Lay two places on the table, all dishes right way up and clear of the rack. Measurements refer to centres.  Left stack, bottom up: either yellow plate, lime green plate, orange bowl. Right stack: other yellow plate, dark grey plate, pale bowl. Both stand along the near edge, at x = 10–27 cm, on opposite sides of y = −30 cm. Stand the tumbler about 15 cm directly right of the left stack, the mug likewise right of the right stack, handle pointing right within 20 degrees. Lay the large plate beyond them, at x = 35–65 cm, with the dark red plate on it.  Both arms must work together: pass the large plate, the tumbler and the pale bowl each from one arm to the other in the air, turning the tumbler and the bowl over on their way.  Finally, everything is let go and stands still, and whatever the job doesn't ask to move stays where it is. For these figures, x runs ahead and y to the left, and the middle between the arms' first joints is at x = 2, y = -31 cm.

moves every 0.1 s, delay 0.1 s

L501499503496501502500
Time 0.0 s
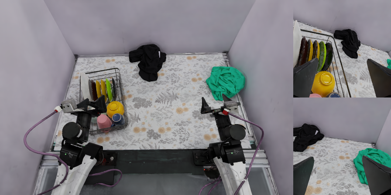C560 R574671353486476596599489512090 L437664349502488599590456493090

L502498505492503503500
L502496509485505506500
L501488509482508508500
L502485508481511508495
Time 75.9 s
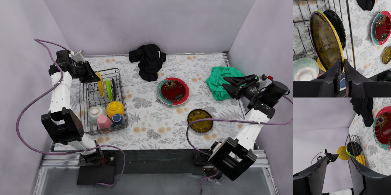C560 R588663369454517587512598488042 L432679387537574556588452504005

L506463461497502529496
L509466461500501530496
L510466463503501530496
L516472467506502529496
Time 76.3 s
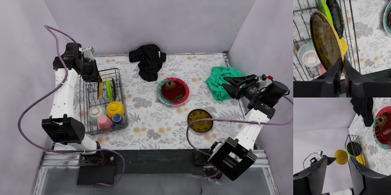C560 R588663369454517587512598488042 L440673377521585549597477499005

L520477472508502526496
L513482480509499520496
L513486485510499517496
L515490487510498516496
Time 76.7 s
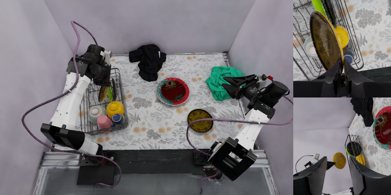C560 R588663369454517587512598488042 L452670369509586549599497486005

L519494487509500516496
L526497486509502515496
L524499488509502514496
L524503491509502514496
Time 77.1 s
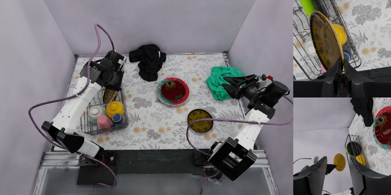C560 R588663369454517587512598488042 L464671363504585553596511476005

L513502497508499512496
L515505499507500512496
L518507499507501512496
L524508496508503513496
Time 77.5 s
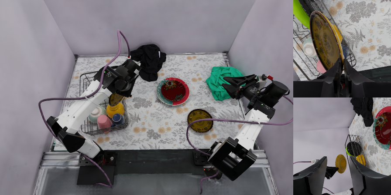C560 R588663369454517587512598488042 L473674359500584555593520469005

L520505497507502511496
L519506498508502511496
L519506499509502512496
L523506498511504513496
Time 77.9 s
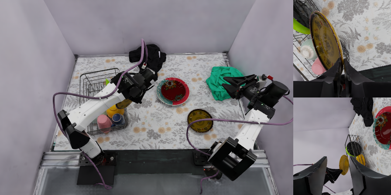C560 R588663369454517587512598488042 L484679355497583555587529460005

L519502500510503511496
L518502500511502510496
L519500501512502510496
L525501499514504511496
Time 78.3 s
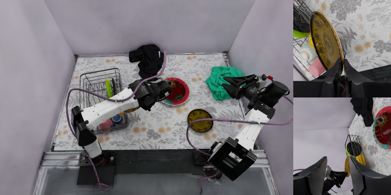C560 R588663369454517587512598488042 L493686351493582556579539452005

L520498501512503509496
L517501500513502509496
L516502500514502509496
L520504498516503511496
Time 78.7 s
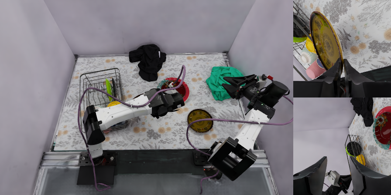C560 R588663369454517587512598488042 L502692346490580560570548448005

L516500500514502509496
L513504498514501508496
L507506497515500508496
L507510495517500509496
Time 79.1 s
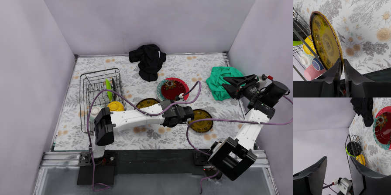C560 R588663369454517587512598488042 L509699341488576564563555446005

L504508497515500508496
L498513494514500510496
L491516495514499510496
L488521493515499512496
